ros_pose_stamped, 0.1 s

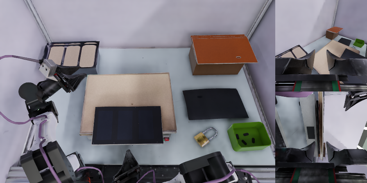R 51 95 119, 86 52 -4, 6 -1 100, 42. L 317 289 312, 71 -69 14, -70 -71 0, 42. Camera -169 34 937, 54 3 -84, 4 -100 -2
right_pose: {position: {x: 0.0506, y: 0.0948, z: 0.1190}, orientation: {x: 0.368, y: 0.621, z: 0.610, w: 0.328}}
right_gripper: {position: 0.0420}
left_pose: {position: {x: 0.3166, y: 0.2892, z: 0.3123}, orientation: {x: 0.606, y: -0.249, z: 0.700, w: 0.285}}
left_gripper: {position: 0.0417}

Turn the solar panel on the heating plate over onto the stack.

right_pose: {position: {x: 0.0691, y: 0.1038, z: 0.1248}, orientation: {x: 0.332, y: 0.623, z: 0.622, w: 0.340}}
right_gripper: {position: 0.0413}
left_pose: {position: {x: 0.3165, y: 0.2891, z: 0.3125}, orientation: {x: 0.605, y: -0.250, z: 0.700, w: 0.285}}
left_gripper: {position: 0.0406}
